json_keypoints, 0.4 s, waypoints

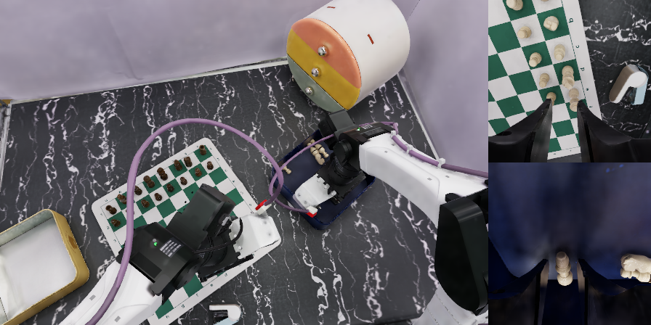R 374 -279 19, 0 0 -100, 86 51 0, 29. L 232 32 116, 6 -43 -90, -98 -19 2, 25. Camera 144 2 754, 39 -7 -92, -18 -98 0
{"right": {"points": [373.7, -279.0, 138.6, 352.8, -291.6, 18.5, 395.2, -266.2, 18.7]}, "left": {"points": [224.7, 83.5, 224.5, 209.7, 27.6, 117.0, 254.1, 36.1, 115.9]}}

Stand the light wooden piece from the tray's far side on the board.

{"right": {"points": [373.9, -286.3, 170.0, 350.4, -299.2, 50.4, 393.1, -273.6, 49.7]}, "left": {"points": [224.9, 83.3, 221.9, 208.2, 27.9, 114.1, 255.0, 36.8, 112.8]}}
